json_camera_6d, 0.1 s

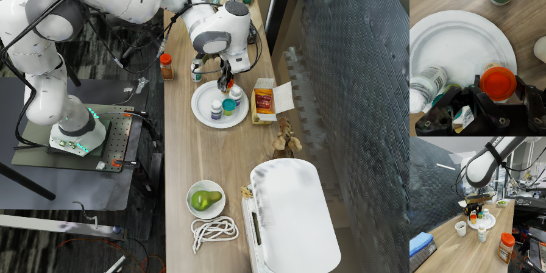R 86 -196 1083, -1 45 89, 47 -79 40, 51. Camera 931, 0 -45 -89
{"arm": {"position": [0.086, -0.196, 1.083], "rotation": [-0.885, -0.421, 0.200, 0.466, -0.789, 0.401], "gripper": 0.051}}

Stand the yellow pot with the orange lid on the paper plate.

{"arm": {"position": [0.084, -0.193, 1.084], "rotation": [-0.885, -0.413, 0.216, 0.466, -0.791, 0.397], "gripper": 0.010}}
